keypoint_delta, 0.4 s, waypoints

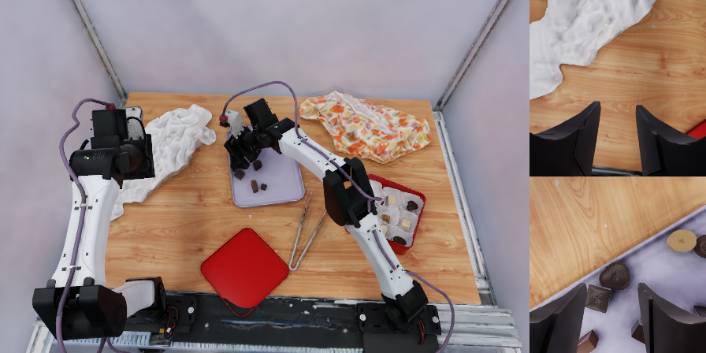R -95 915 615, -72 67 18, 38 15 91, 49. L -303 736 468, -5 77 63, 100 0 8, 32. Camera 976, -1 86 52, 100 1 0

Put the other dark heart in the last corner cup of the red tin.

R491497501496497500499495509 L500500499495500501504500501
